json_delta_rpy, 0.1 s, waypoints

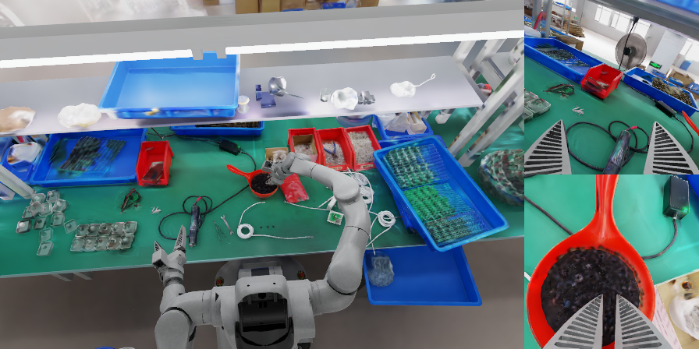R 677 -82 74, 31 32 -90, 92 -35 19, 14. L 346 362 231, 91 22 -36, 34 -89 30, 119. Camera -148 -3 1407, 54 -3 -84, -8 -100 -2

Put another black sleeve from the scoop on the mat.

{"right": {"position": {"x": 0.1, "y": 0.8, "z": -5.7}, "rotation": {"roll": -0.2, "pitch": 0.2, "yaw": -0.3}, "grip": 0.13}, "left": {"position": {"x": 0.2, "y": -0.7, "z": 0.2}, "rotation": {"roll": -0.1, "pitch": -0.1, "yaw": -0.7}}}
